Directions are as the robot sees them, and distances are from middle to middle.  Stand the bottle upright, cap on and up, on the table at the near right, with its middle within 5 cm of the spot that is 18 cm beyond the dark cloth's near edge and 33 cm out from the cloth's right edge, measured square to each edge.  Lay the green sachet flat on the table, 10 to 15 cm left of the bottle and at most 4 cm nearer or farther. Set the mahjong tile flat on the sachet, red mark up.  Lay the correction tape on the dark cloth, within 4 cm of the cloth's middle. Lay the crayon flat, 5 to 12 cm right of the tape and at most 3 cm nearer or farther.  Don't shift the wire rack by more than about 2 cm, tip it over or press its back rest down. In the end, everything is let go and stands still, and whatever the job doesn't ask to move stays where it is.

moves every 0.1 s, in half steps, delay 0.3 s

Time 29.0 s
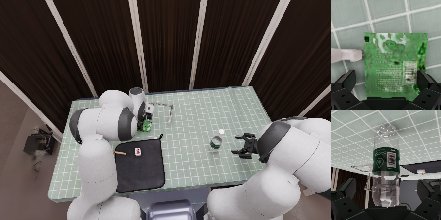C556 R590743358421550536459500409085e584615290 L458779410499600496487496401085e448637328

L492502448500500500500
L492502446
L491502444500500500500
L491502444
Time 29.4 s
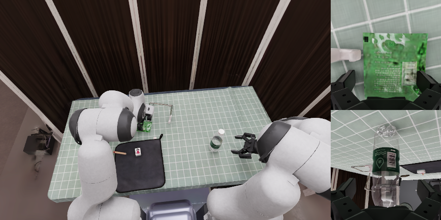C556 R590743358421550536459500409085e584615290 L458779410500600499487499401085e448636327

L491502442
L491500442
L489500445
L490500447
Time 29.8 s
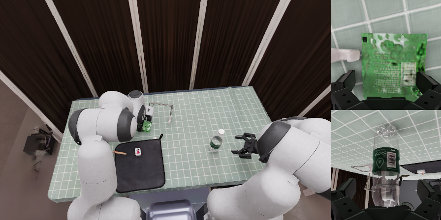C556 R590743358421550536459500409085e584615290 L458779410500600501487501401085e448636327

L490500447
L490500447
L490500447
L490500447
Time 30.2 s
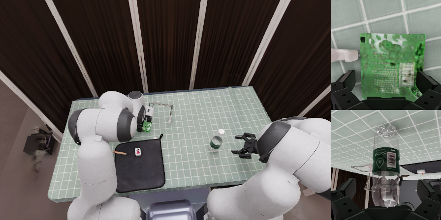C556 R590743358421550536459500409085e584615290 L458779409500600501487501401085e448635326

L490500449
L490496447492500502500
L489494445488500503500
L491490442486500502500
L490488441482500503500
L490488441484500502500
L489490445486500502500
L490492449490500501500
L490492449490500503500
L490494447490500503500
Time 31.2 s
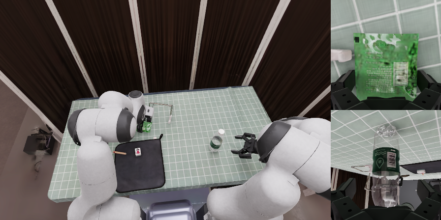C556 R590743358421550536459500409085e584615290 L457779407499600498487498401085e448635326

L491496444492500500500
L491496444492498500500
L491496444492498500500
L491496444492498500500
L491496444492498500500
L491496444492498500500
L490496449492500500500
L492496456492500500500
L492496465494500502500
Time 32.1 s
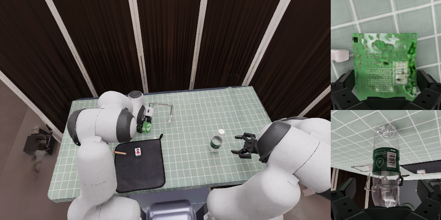C556 R590743358421550536459500409085e584615290 L457779405499600497486497401085e448634325

L495496472
L494498479
L495498483
L497498488
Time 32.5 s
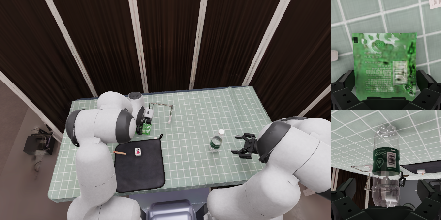C556 R590743358421550536459500409085e584615290 L457779402499600496486495401085e447633324

L498498492
L499498496
hold
hold
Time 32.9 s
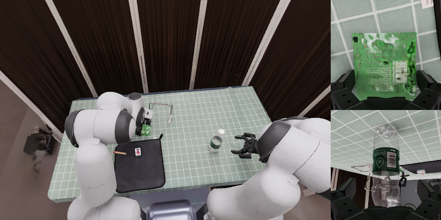C556 R590743358421550536459500409085e584615290 L456779400499600494487494401085e447632323

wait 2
L498500494
L497502490
L497502488
L499502488504500499500
L499504490
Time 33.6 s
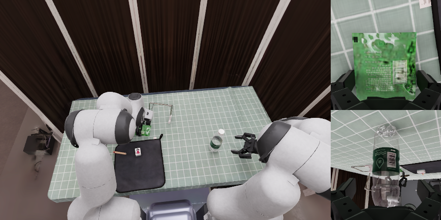C556 R590743358421550536459500409085e584615290 L456778399499600494487494401085e447632323

L500504494508500498500
L501506496508500498500
L500506500510500497500
L500506500508500498500
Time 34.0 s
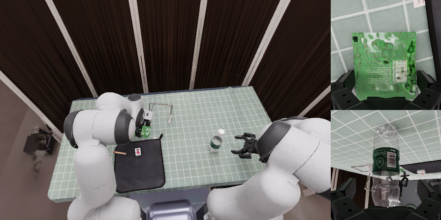C556 R590743358421550536459500409085e584615290 L456779398498600494487494401085e447631322

L500506500508500498500
L500504500508500498500
L500504500506500498500
hold
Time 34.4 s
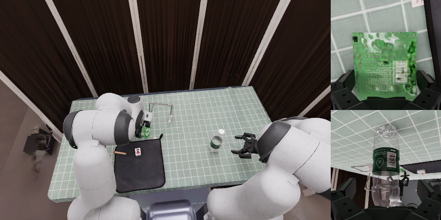C556 R590743358421550536459500409085e584615290 L456779397499600497487497401085e447631322

hold
hold
hold
hold
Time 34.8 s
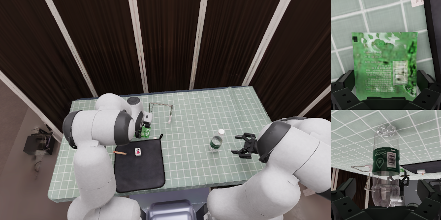C556 R590743358421550536459500409085e584615290 L456779397499600499487499401085e447631321

hold
hold
L501502502500500500488
L501502502500500500488
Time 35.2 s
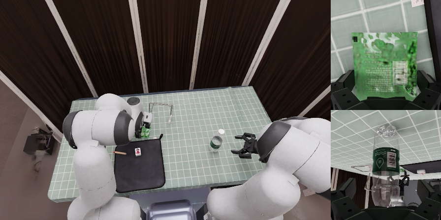C556 R590743358421550536459500409085e584615290 L456779397499600500487500401085e447631321

L501502502500500500488
L501504502499500498491
L501504502499500498492
L501504502499500498492
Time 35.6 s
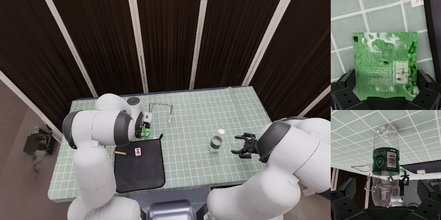C556 R590743358421550536459500409085e584615290 L456779397499600500487500401081e447630321

L501504502
L501504502
L501504502
L501504502
L501504502
L501504502
L501504502
L501504502
L501504502
L501504502
L501504502
L501504502
L501480502
L502456501
L525424491
L548392485
L577398477
L593418470
L600446464
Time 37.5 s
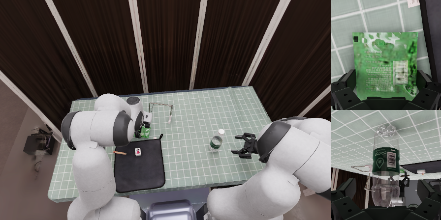C556 R590743358421550536459500409085e584615290 L457775396499600499486499401081e448628318

L602470462
L600482464
L597486469
L596484474
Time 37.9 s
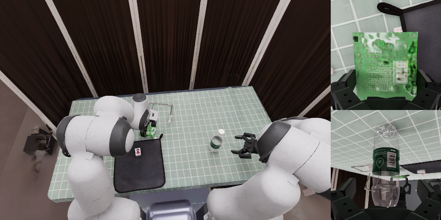C556 R590743358421550536459500409085e584615290 L470766390500600500486500401081e450623310

L597480476
L596478478
L595478476
L595478476
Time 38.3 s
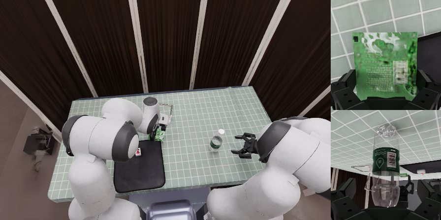C556 R590743358421550536459500409085e584615290 L483767384500600498486498401081e454622308

L595478476
L595480476
L598480478
L596480480
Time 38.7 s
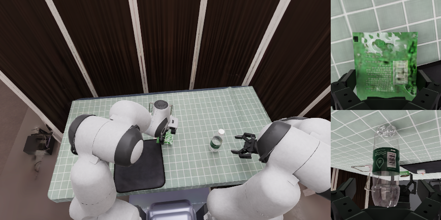C556 R590743358421550536459500409085e584615290 L497767378500600498487498401081e458622307

L599480481
L602480485
L602482487
L605486488
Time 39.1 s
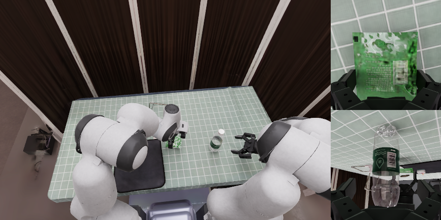C556 R590743358421550536459500409085e584615290 L509766372500600498487498401081e462622305

L606492488
L606496488
L597520492
L587538499
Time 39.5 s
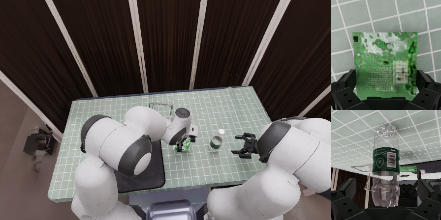C556 R590743358421550536459500409085e584615290 L522765366501600499487500401081e466623304

L574550505
L565550509
L555540518
L546534523
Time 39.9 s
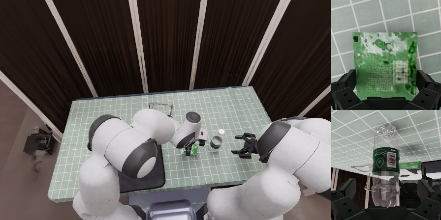C556 R590743358421550536459500409085e584615290 L532767361500600499486499401081e470624304

L536528527
L533526528
L530524527
L530524527
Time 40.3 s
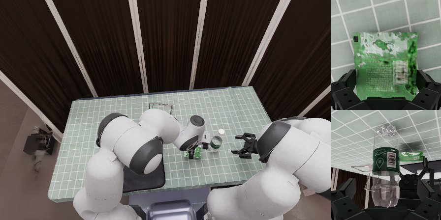C556 R590743358421550536459500409085e584615290 L535773360500600498486498401081e473628308

L530524527
L530524527
L530520527
L530514527
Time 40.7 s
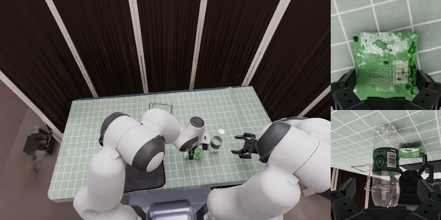C556 R590743358421550536459500409085e584615290 L535776360500600497486497401081e474629310

L530508527506500500490
L528506528506500500490
L528504528506500500490
L527504524
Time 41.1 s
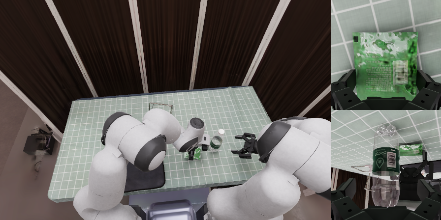C556 R590743358421550536459500409085e584615290 L535778360499600497486497401081e476631311

L519504516
L508504508
hold
L496500499
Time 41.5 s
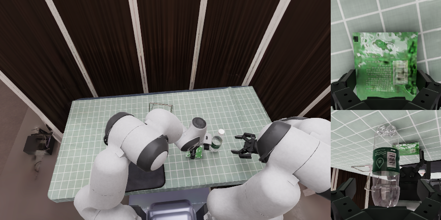C556 R590743358421550536459500409085e584615290 L539778363500600500486500401081e477632311

L496496499
L498494499
L497494497
L497494497
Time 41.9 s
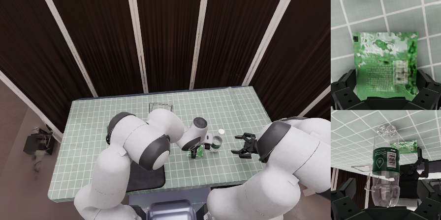C556 R590743358421550536459500409085e584615290 L539779364499600500486500401080e478633312

L497494497
L497494497
L497494497
L497494497
L497494497
L497494497
L497494497
L497494497
L497496497
L496498495
L496500495
L496500495
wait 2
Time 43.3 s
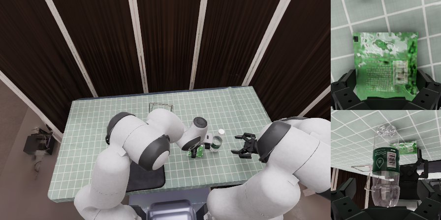C556 R590743358421550536459500409085e584615290 L539778364500600500486500401080e478633312

hold
hold
L500500500500500500514
hold
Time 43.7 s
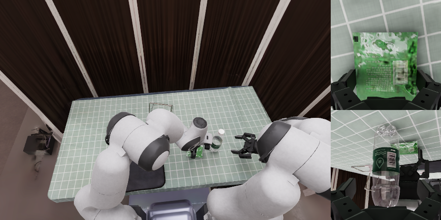C556 R590743358421550536459500409085e584615290 L539778363499600500486500401080e478632312

hold
hold
hold
hold
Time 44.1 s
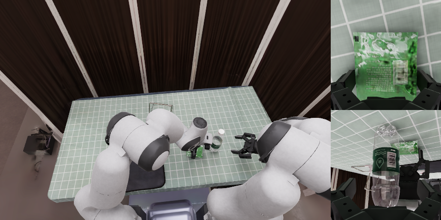C556 R590743358421550536459500409085e584615290 L539778363499600500486500401085e478632312

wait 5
L500476500
L500450500
L485410500499498498500
L469380500499496498500
L439396496499492498500
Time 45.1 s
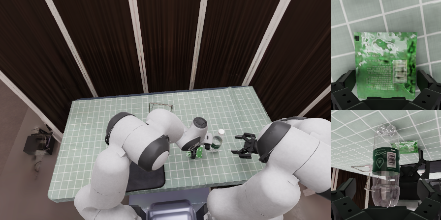C556 R590743358421550536459500409085e584615290 L539777363499600500486500401085e476631310

L416424490497490497500
L404456483497490497500
L399484480495492495491
L402498483495492495491
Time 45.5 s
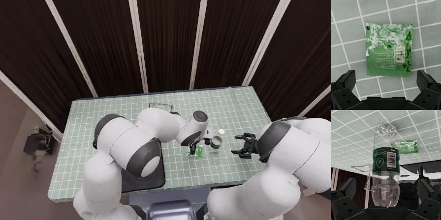C556 R590743358421550536459500409085e584615290 L533761365498600502490502401085e470624303

L406502488496492493491
L436502495500494492500
L437500498502494491500
L435498499502494491500
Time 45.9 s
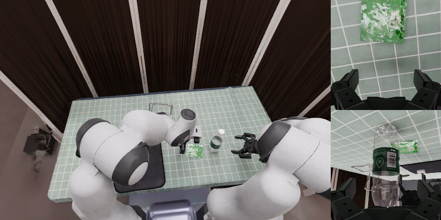C556 R590743358421550536459500409085e584615290 L517760362496600500496499400076e463619297

L423498498502494491500
L440496502502496491500
L434494501502494491500
L430494502502494491500
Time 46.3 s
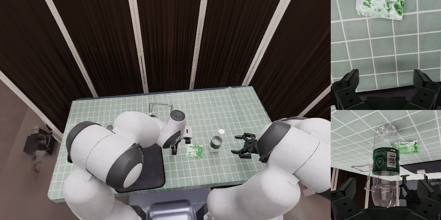C556 R590743358421550536459500409085e584615290 L506760361496600499500499400076e459617294

L419494501502492491500
L439494504502494493500
L435494503502494493500
L431494504504494493500
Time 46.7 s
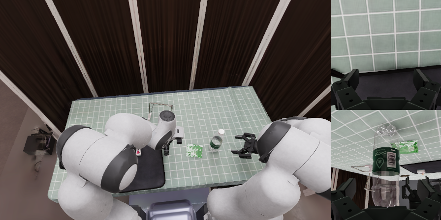C556 R590743358421550536459500409085e584615290 L494761361496600499504499400076e455615291

L420496503504494493500
L437496505504494491500
L433494504504494491500
L429494505504494493500
